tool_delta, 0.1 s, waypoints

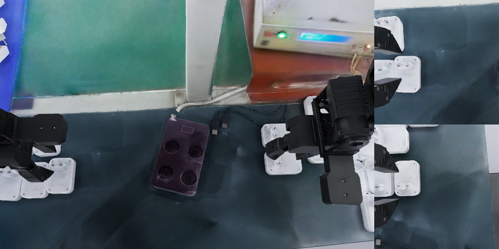R 218 654 158, 0 100 2, -100 0 -1, 46. L -308 661 142, 1 100 1, 2 1 -100, 41. Camera 757, 0 95 32, 100 0 0

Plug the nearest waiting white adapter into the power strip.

R500500500499500500501 L501501503500500500498
